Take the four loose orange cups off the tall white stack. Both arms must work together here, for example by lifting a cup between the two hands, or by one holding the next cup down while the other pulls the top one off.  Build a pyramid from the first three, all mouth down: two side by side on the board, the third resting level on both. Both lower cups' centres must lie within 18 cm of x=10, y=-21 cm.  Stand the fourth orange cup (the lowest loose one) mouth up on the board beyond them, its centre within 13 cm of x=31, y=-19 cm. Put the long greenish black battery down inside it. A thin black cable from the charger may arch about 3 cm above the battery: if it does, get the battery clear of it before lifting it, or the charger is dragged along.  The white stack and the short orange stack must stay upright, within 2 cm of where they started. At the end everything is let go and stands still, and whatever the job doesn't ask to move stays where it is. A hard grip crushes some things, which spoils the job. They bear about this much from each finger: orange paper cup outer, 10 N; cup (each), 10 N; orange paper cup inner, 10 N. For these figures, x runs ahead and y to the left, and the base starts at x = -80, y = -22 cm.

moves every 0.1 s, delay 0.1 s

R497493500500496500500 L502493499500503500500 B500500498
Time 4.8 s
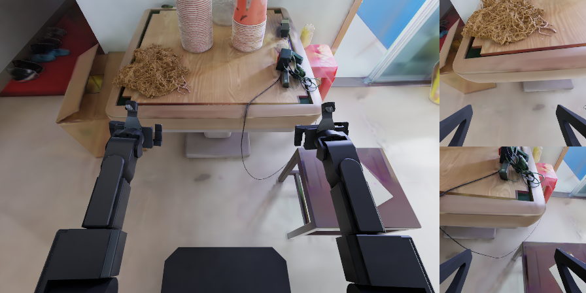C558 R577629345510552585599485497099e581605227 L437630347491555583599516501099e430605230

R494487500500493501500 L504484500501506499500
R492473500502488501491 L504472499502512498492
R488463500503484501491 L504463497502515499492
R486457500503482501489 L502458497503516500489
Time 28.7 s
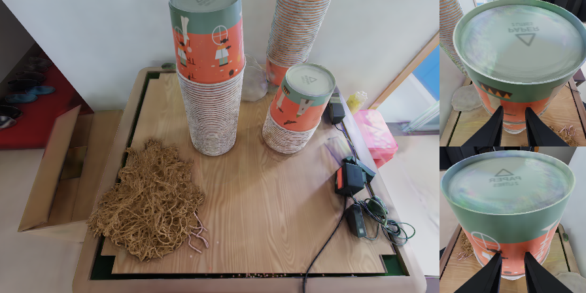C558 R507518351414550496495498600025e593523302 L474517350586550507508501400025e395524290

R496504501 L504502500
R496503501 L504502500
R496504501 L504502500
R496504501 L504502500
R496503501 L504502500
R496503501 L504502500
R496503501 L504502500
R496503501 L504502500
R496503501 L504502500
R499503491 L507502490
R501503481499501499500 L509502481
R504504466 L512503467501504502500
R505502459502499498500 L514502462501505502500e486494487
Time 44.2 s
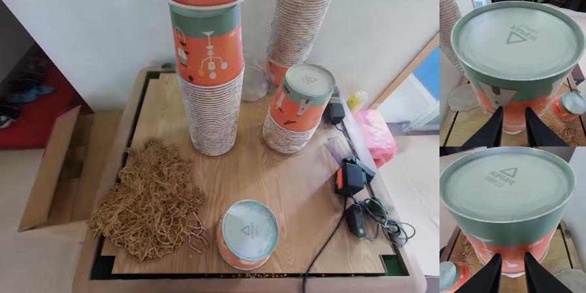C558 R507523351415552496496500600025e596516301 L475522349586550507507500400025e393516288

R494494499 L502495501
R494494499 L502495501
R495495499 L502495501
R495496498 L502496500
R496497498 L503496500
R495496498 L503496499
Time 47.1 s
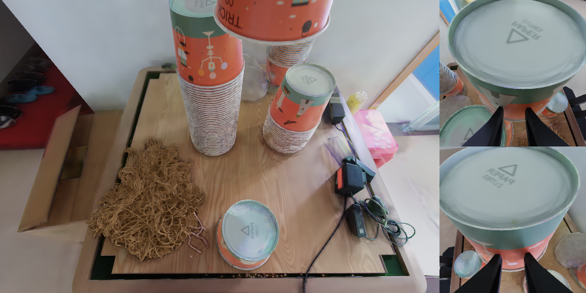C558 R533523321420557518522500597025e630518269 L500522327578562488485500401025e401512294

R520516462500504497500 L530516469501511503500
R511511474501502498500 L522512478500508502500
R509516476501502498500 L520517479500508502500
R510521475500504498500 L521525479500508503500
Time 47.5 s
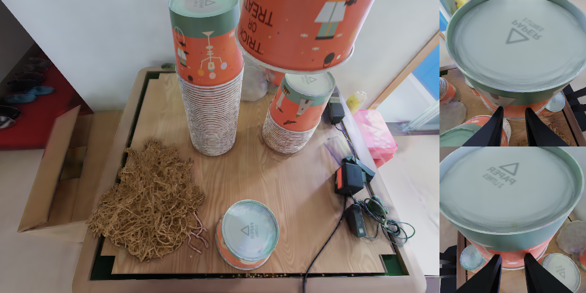C558 R539527313422559522528500596025e636518257 L507525321575564484478501402025e406513297

R516528468500504497500 L526532472500510504500
R510518476501502498500 L520523477500508502500
R507521480499502498500 L517524479499508502500
R507527482500503498500 L517530481500508502500
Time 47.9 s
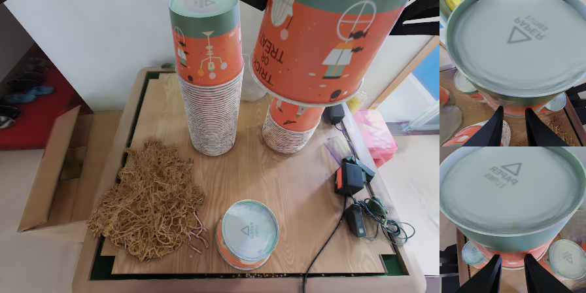C558 R544534306425561527534500594025e641519246 L513533317571567480472502404025e410516300

R511536477499504498500 L521538477499509503500
R507525480498503498500 L516527478498508501500
R506524481498503498500 L515525480499508501500e514521507
R506528483500503498500 L516529482500508501500
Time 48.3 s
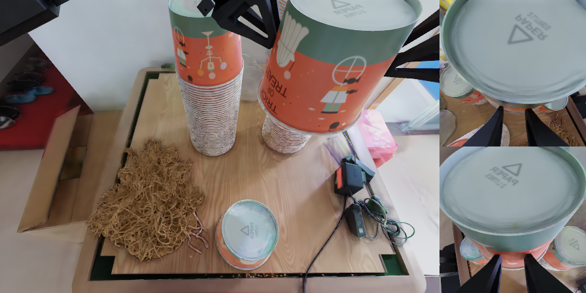C558 R547544301428562531539499592025e643518238 L517544314567571477467501406025e414522302

R510538479498504498500 L520536478499509501500
R506525483498502499500 L515523482498507500500
R506524483498503499500 L515521482498506500500
R507527484500504499500 L517527484499506500500
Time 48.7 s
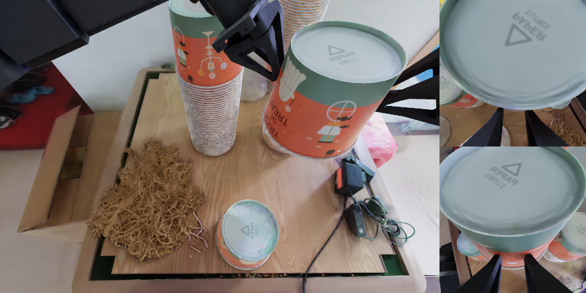C558 R550555296431564535544499590025e644517232 L521555311563573474461501408025e419529304

R509535477497504498500 L520535479499508501500
R505523482497502498500 L516525482498506501500
R504521483498502499500 L514523483498506500500
R506525484501503499500 L516528484499507500500
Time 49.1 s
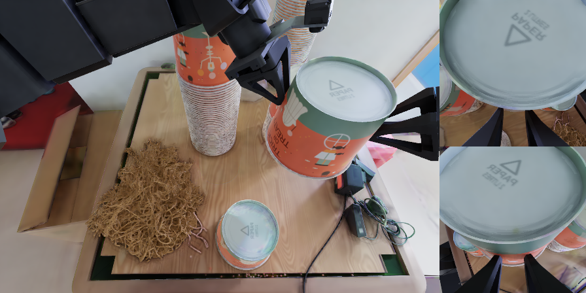C558 R554567292435566537549499587025e644515228 L525565308559575472455501410025e424535305

R509533478498504499500 L520536479498508501500
R505521482498503499500 L515526482497506501500
R504519483498502500500 L514524484498505500500
R505522484501503500500 L515528485500506500500e518526498
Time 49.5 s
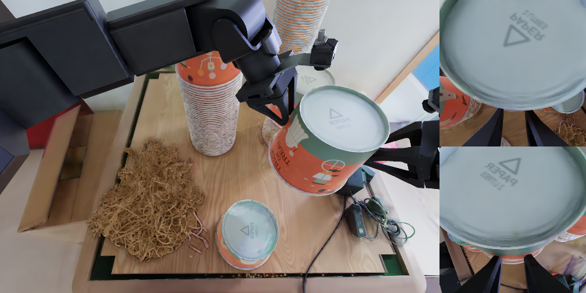C558 R557578287438567540554500584025e644514226 L529576305555577469450501414025e429541306

R508531479498505499500 L519537480498507501500
R505519483498503499500 L515524483497505500500
R503517484499502499500 L513522486498504500500
R505521485501503499500 L514527486500505501500
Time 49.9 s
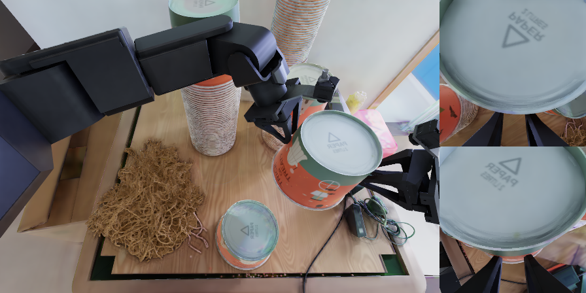C558 R560588283442569543559499581025e644514227 L533586301552579467444501417025e435548305

R506530479497504500500 L518536480498506502500
R504519485 L513527483497505501500
R504521491500502499500 L511527487498504501500
R505526493501502499500 L511532489500504501500
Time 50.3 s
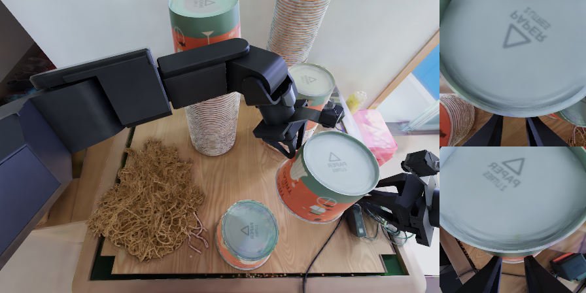C558 R563598277445570545563500578025e644516229 L537596298548581465439501421025e442554304

R505534487498503500500 L513537484498504501500
R507535490499503499500 L512538484497503501500
R505536491 L510537487498503501500
R504531494499501499500 L508533488497502500500
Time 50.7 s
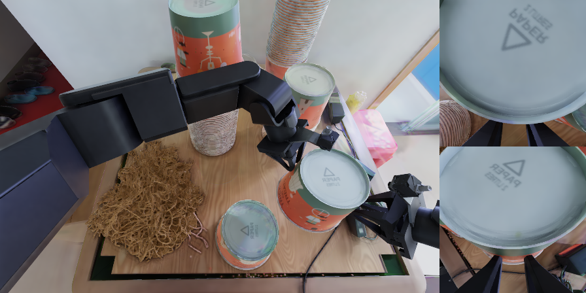C558 R565610273447571547566500575025e644523233 L541610296544583464435502424025e448561302

R504532496e498525504 L507533490497501500500
R503533498e497527503 L505536492
R503527500501501499500 L506528492
R504525506 L503529494497499500500
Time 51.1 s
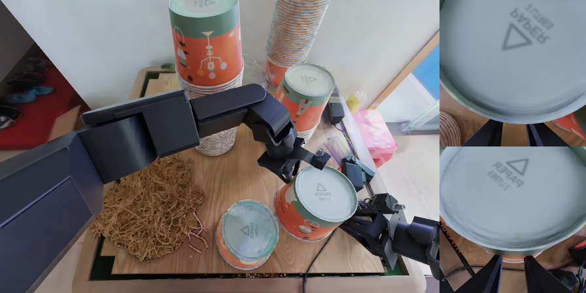C558 R566624270448572546567501574025e642533236 L542623293542583463433501426025e452568298

R502529503 L503532496
R501524500 L503524492497500500500
R502518500 L503517491496500499500
R504513501 L504514494
